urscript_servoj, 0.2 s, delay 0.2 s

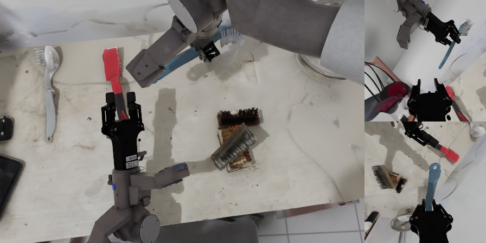R joints 116 13 -121 -78 29 20 66, 506 -47 205, 22 -1 -98, 82 55 18, 23. L joints 3 29 53 -106 29 25 59, 418 115 190, 94 -1 35, 27 -64 -72, 45. Camera 147 -5 850, 31 0 -95, -7 -100 -3
servoj([2.0277, 0.2302, -2.1142, -1.3680, 0.5020, 0.3520, 1.1462]) # right
rq_move(170) # right
servoj([0.0441, 0.5000, 0.9322, -1.8467, 0.5044, 0.4325, 1.0228]) # left
rq_move(92) # left

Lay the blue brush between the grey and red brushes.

servoj([2.0470, 0.2216, -2.1340, -1.3692, 0.5174, 0.3480, 1.1379]) # right
rq_move(254) # right
servoj([-0.0432, 0.5847, 1.0163, -1.9340, 0.6605, 0.6193, 0.7445]) # left
rq_move(93) # left
